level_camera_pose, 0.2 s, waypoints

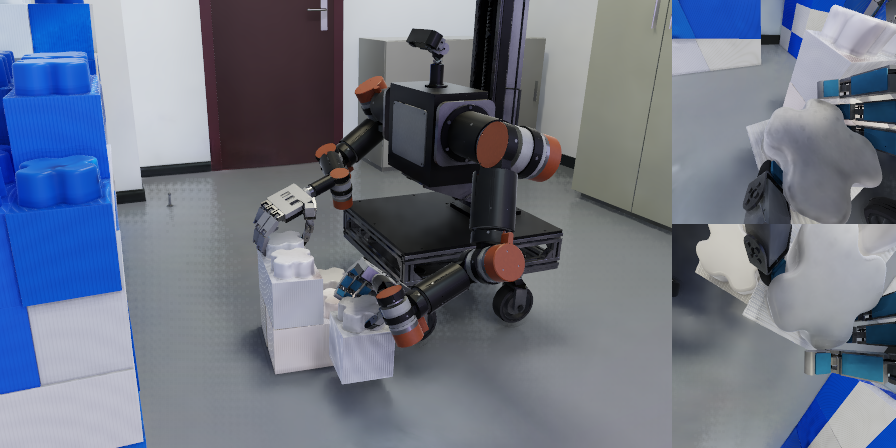R -157 715 1784, -4 95 31, 99 0 14, 67, tips -99 -44 147, -137 -165 143, -100 -170 142, -35 -120 111. L 70 799 1457, -56 82 -14, -46 -16 87, 82, tips -101 48 144, -128 161 144, -99 175 142, -51 155 133. Camera 1041, 0 34 94, 100 0 0
R461679696496595531599500514067t500500500i500500500m500500500r500500500 L518700614444582486454484587082t500500500i500500500m500500500r500500500

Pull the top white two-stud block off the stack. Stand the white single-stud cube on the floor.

R461679696496595531599500514056m500499500 L518709614445582486454484587079i500501500
